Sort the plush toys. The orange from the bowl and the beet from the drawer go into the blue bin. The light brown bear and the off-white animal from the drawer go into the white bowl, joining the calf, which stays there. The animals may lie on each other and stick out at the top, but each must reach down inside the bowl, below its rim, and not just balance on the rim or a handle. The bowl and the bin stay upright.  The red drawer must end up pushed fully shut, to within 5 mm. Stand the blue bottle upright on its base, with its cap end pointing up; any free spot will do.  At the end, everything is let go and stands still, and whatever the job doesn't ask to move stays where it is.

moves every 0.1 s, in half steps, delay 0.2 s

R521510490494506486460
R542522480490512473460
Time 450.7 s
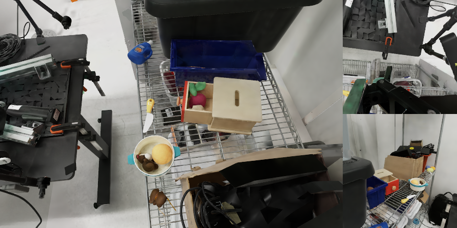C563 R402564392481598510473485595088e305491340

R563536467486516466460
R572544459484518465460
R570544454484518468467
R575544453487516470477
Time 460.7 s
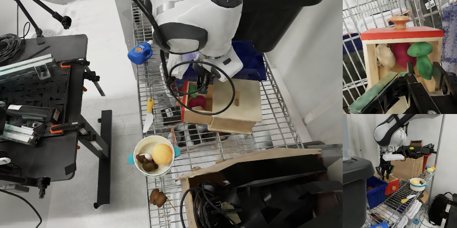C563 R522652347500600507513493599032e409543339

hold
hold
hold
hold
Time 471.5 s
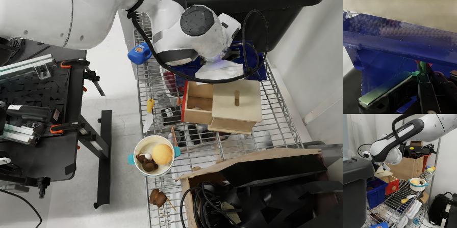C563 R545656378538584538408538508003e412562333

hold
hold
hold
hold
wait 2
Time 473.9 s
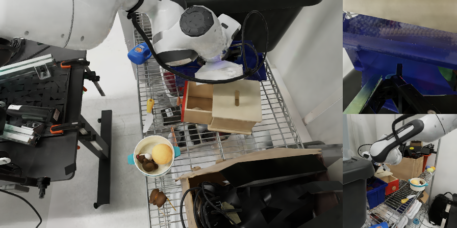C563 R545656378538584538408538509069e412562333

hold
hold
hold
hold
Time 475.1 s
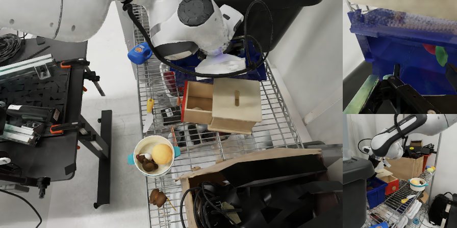C563 R545641376541583537409540510068e409551330

R430466451507536521500
R428494440509538520500
R437504444507532516500
R439508439507530513500
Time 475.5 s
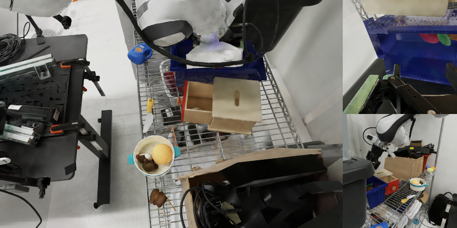C563 R538632368540586532409533525068e404537325

R440504438506528511500
R440502435507528510500
R457496458506520506500
R457496458506518506500
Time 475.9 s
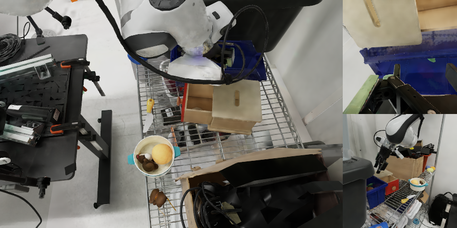C563 R529635356539588528412527540068e400530322

R455498455506520506500
R450500448506522506500
R463498463504516504500
R462498459504516504500
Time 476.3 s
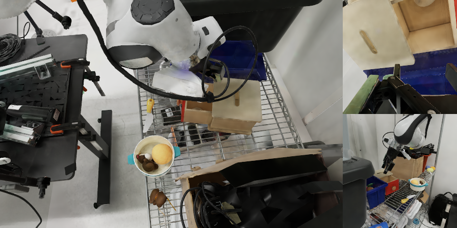C563 R522637347539589525416523549068e396525319

R462498456506516506500
R456500448506520506500
R470496465504514504500
R469498461504514504500
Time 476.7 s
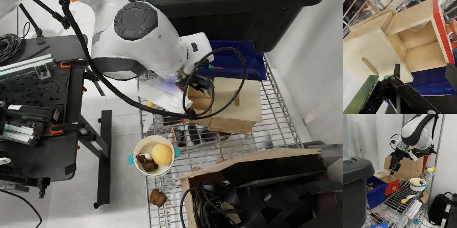C563 R515639337538590522420519558068e392522317

R467500459506516503500
R462502451507518504500
R474498466506514503500
R473500462506516503500
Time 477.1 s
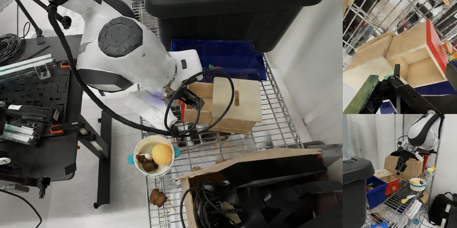C563 R509641328537591520425516565068e389519314

R472500461506518503500
R466504452504520504500
R479498468504514501500
R477500463504516504500
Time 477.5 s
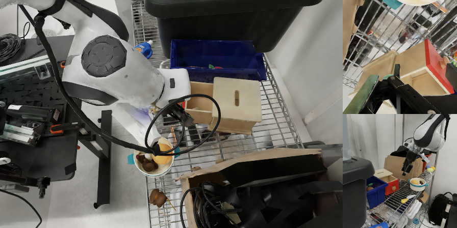C563 R502644318536592518432512572068e386517312

R474502461506518503500
R470506453506522506500
R481500468506516503500
R484502470506518503500
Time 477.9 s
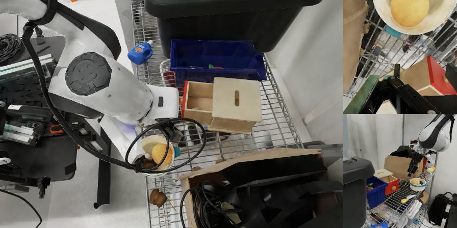C563 R495647309534593515439509579068e384516310

R490500476506518503500
R493502479506518503500
R497500483506516503500
R500498489504514501500
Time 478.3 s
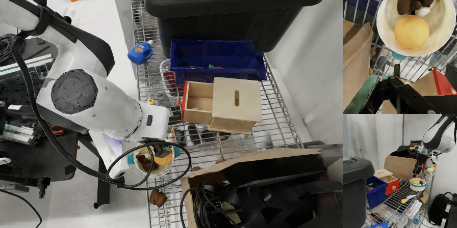C563 R490649302532594513448506585068e383515309

R507494499503508500500
R511496503504510501500
R514496506504512501500
R516498507504514501500
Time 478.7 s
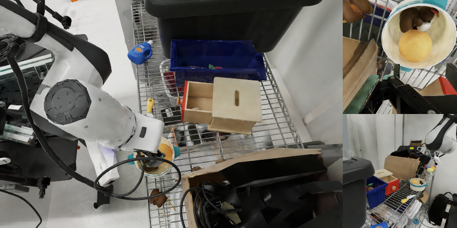C563 R487651298531594512454504589068e382515308

R514500508503514503500
R516500510504512504500
R517500511503512503500
R520496514504506501500
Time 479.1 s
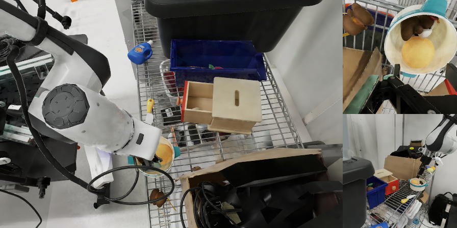C563 R485652295530595510462502592068e383515309

R523492517
R524490521
R524490521
R524490521
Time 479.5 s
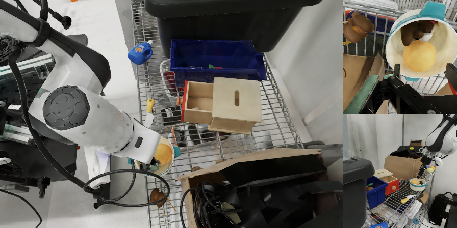C563 R485653294529595510466501594068e383515310

R524490518
R520494511
R513498504
R507502499
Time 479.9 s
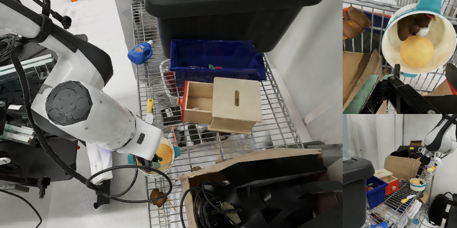C563 R487652297530595510466500594068e384515311

R501504496
R500506494
R500506497
R500506497
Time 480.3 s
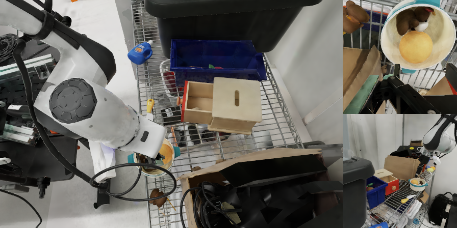C563 R488651297529595511465500594068e384515311

R501506499
R503506500
R503504500
hold
